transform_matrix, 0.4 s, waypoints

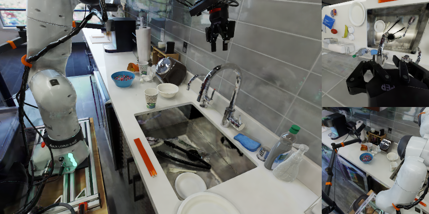R 639 -15 600, 1 -36 -93, -7 93 -36, 62. Camera 124 -603 803, 34 75 -56, 92 -38 6
matrix: -0.997 -0.069 0.015 0.639 -0.070 0.931 -0.358 -0.015 0.011 -0.358 -0.934 0.600; gripper: 0.062

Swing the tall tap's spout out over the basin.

done
